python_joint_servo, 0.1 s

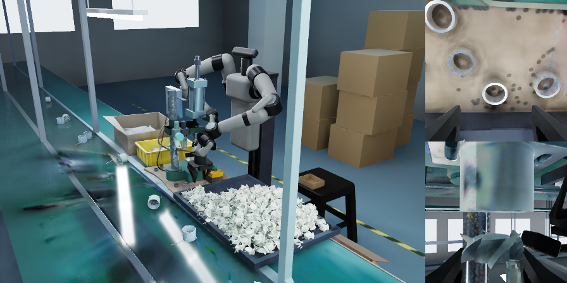R joints -68 35 -118 -126 -115 28 -73, 326 30 146, 85 22 -48, -25 97 0, 41. L joints -49 57 -66 -107 -4 35 -58, 420 198 52, 0 -10 -99, -100 3 0, 53. Camera 1281 1545 823, -54 -77 -34, -82 57 0
right.servo_j([-1.191, 0.608, -2.052, -2.197, -2.008, 0.491, -1.283])
right.gripper.move(0.041)
left.servo_j([-0.856, 1.003, -1.153, -1.868, -0.075, 0.611, -1.010])
left.gripper.move(0.053)

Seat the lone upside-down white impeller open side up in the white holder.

right.servo_j([-1.181, 0.598, -2.038, -2.175, -1.995, 0.484, -1.266])
right.gripper.move(0.036)
left.servo_j([-0.856, 1.001, -1.149, -1.858, -0.077, 0.608, -1.016])
left.gripper.move(0.054)
